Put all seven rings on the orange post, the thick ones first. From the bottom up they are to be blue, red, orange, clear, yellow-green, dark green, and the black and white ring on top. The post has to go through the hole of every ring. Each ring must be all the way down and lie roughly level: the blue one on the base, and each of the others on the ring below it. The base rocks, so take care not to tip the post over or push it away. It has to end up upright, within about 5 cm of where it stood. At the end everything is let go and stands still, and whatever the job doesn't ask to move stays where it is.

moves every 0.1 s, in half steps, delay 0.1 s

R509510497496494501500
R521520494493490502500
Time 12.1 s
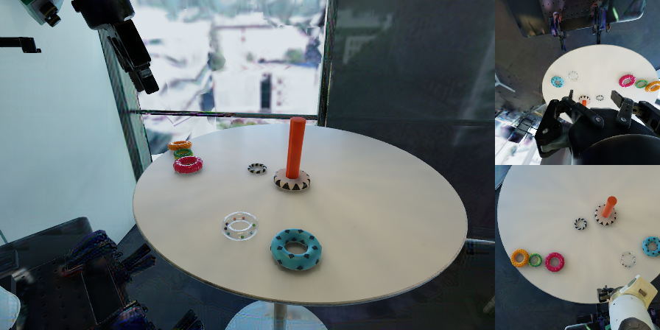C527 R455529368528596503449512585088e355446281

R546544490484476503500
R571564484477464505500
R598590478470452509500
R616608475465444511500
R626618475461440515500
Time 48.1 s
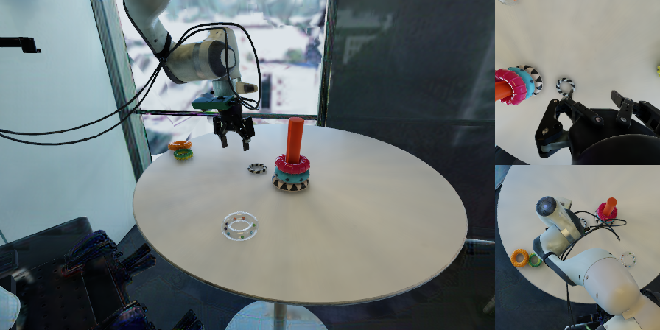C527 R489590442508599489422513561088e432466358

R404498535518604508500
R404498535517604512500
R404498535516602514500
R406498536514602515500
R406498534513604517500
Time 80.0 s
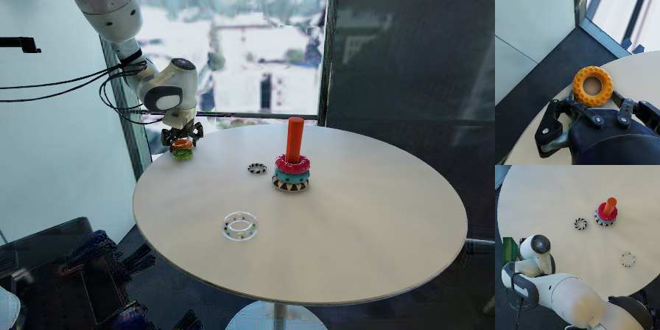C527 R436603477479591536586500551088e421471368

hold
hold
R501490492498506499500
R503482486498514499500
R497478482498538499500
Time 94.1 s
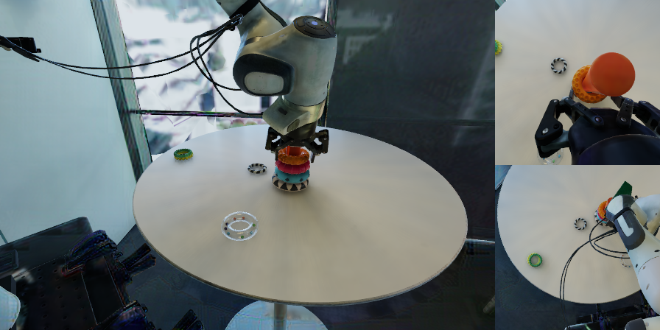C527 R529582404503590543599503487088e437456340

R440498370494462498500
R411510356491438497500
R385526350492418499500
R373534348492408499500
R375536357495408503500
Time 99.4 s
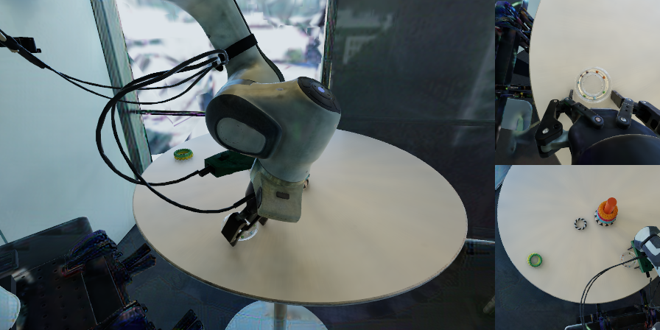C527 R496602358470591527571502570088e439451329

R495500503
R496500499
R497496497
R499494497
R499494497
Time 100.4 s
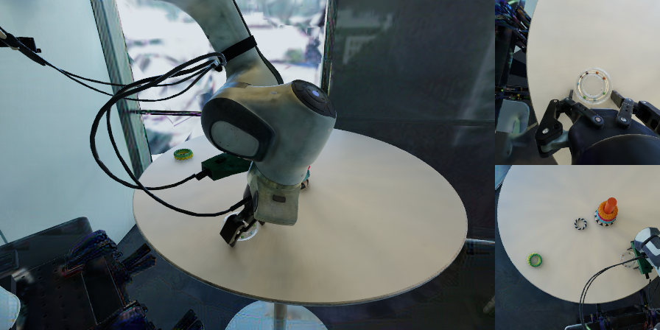C527 R495603359472591529572500570088e440451328

hold
hold
hold
hold
hold
R500500500497500501467
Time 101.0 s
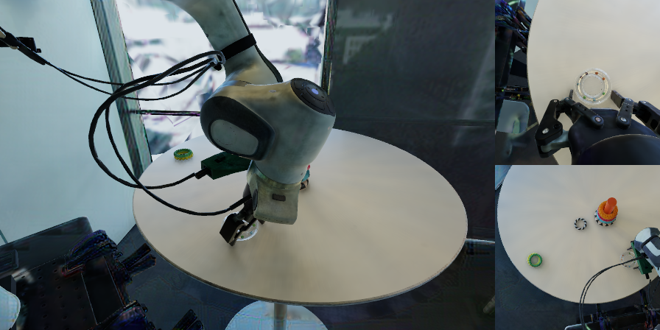C527 R495603359472591530572499570088e439451328

R500500500497500501467
R500500500497500501470
R500502500497500501475
R500502500497500501475
R500502500497500501475
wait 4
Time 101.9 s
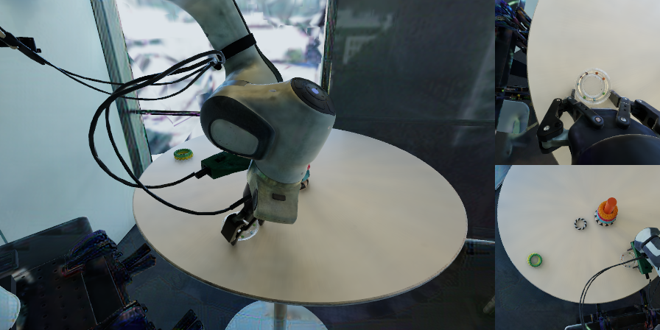C527 R495602359472591530572499570081e439451328

R500486500
R500472500500498500490
R502436501
R503402503502496501490
R507372511504496501490
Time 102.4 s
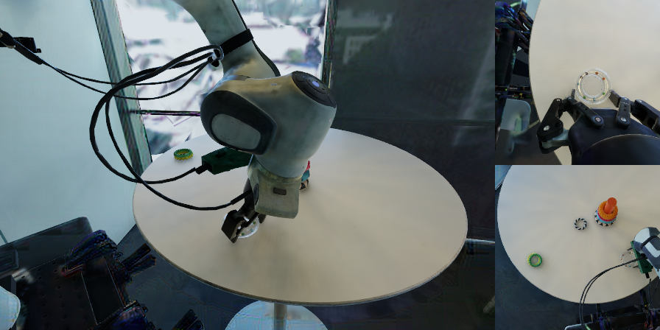C527 R496599359472592528571501570081e437449327

R509356516504496501490
R516348527504494501490
R524350535503494503490
R537354552503494503490
R550362565503494503490
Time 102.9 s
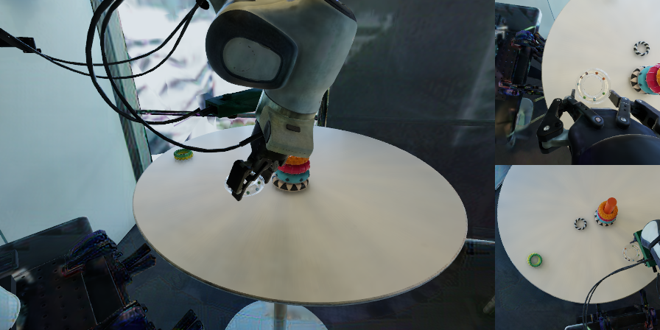C527 R499577363471591528569500573081e427442321

R566376581501494503490
R577390593501492503490
R582418601501492503490
R587444605501492504490
R590476604500492506490
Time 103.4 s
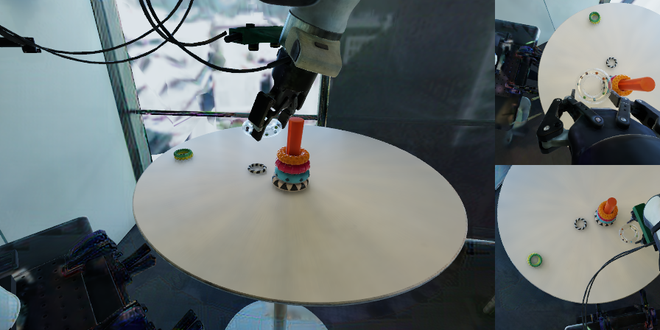C527 R510550379470591529566498575081e426442322

R594496605500492506490
R594512605500492506490
R593520607501492504490
R584522597503492505490
R577522587503494505490
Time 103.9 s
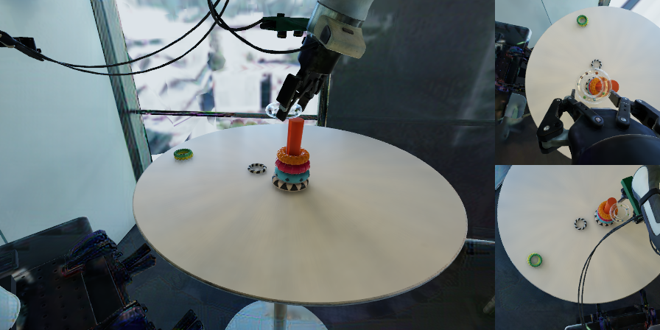C527 R522548394468591527564500577081e438451331

R560518566504496506490
R547512549505496504490
R532506532507498504490
R520500521507498504490
R512496515507498504490
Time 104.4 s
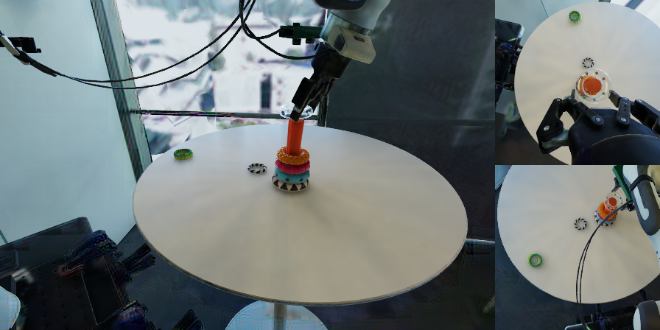C527 R532551405468591525562501579081e448463338

R509494511507498504490
R507496511507500504490
R505496510507500504490
R505498510507500504490
R503500509505500504490
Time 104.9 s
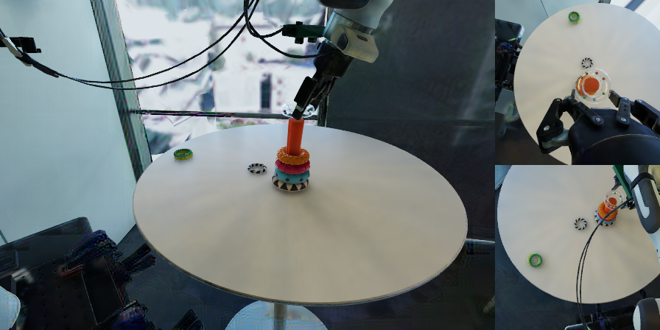C527 R533551405467591525562501579081e449465338

R502500507
R500500506
hold
hold
hold
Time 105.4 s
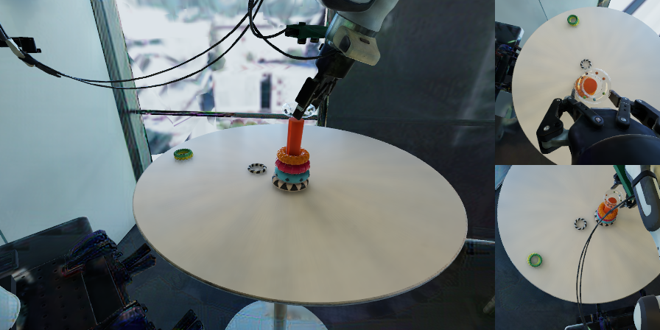C527 R533551407466590527562500579081e450466338

hold
R497500497
R497500497
R497500497
R497500497
R497500497
R497500497
R497500497
R497500497
R497500497
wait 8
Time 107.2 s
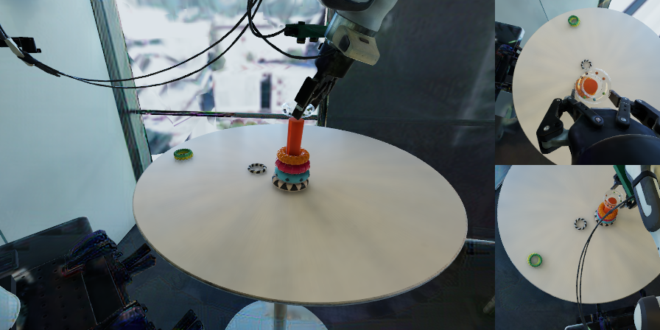C527 R533551406465590527561500579081e450466338

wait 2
R502508501
R501516503
R501526503
R501534503
R503540503
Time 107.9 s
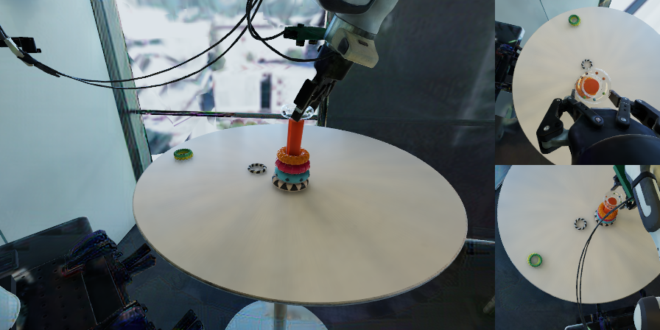C527 R532552406465590527561500579081e450466338

R503544505
R504552506
R506558508
R506572508
R505582510
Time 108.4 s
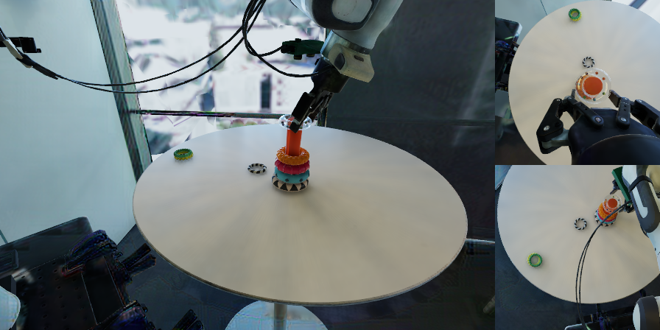C527 R532560405466590526561501579081e450466338

R504584512
R504582514
R506564515
R506548515
R508530515504500499514
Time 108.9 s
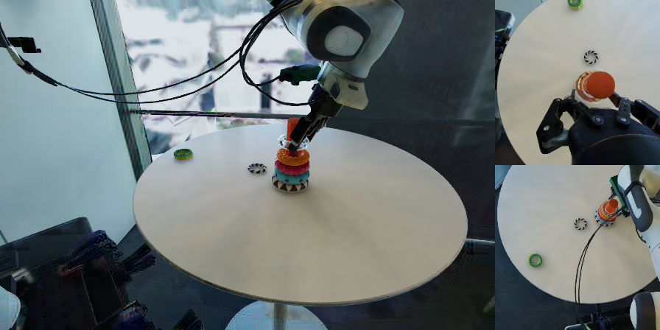C527 R531572405466590526561501579081e452470340

R508518515504500499508
R506512515504500501508
R506510515
R506510515
R506508513
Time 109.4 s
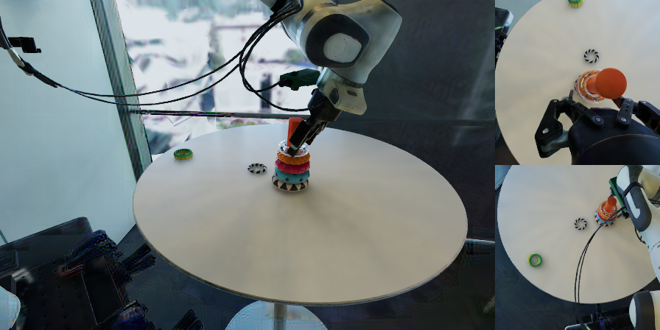C527 R531575405465590526561501579088e452471340

R509506509
R511504506
R509500503
R506498502
hold
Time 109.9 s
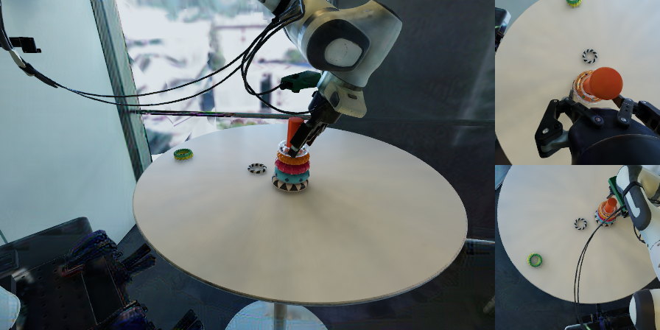C527 R532576407465590527561500579088e453473341

hold
R496498501
R494500498
R494500498
R495500496
R495500496
R497500497
hold
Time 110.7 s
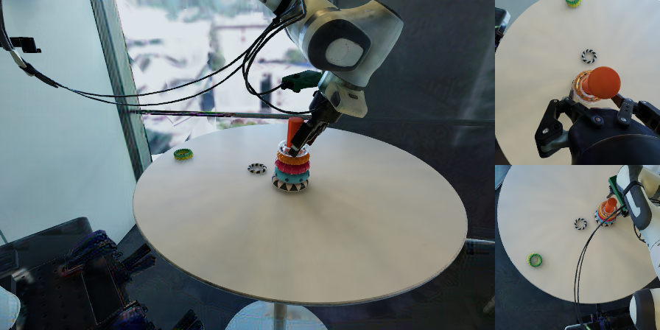C527 R532576407465590527561500579088e454473340

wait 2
R506488494
R513478487
R527448477
R539424466
R525408475498496493500
R507404485497490489500
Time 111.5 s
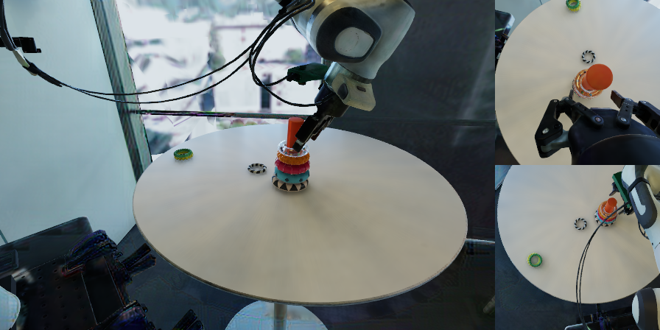C527 R535570405465589528561499579088e454472339

R458414513496478482500
R417424535495468477500
R376456556494462475500
R352484565493462470500
R344518562492464472500
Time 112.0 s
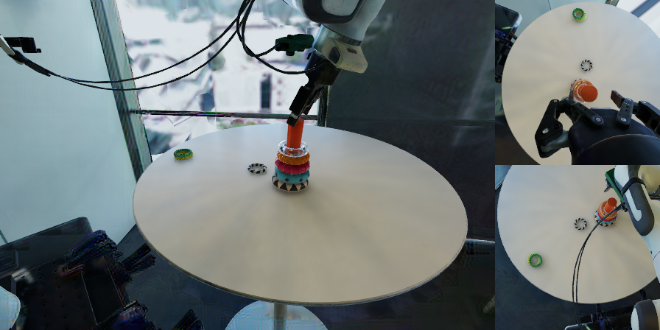C527 R530556410468591526552494585088e448464339

R343542555494466473500
R348556546494466475500
R355562542496464473500
R360560542494464473500
R363558545494462473500
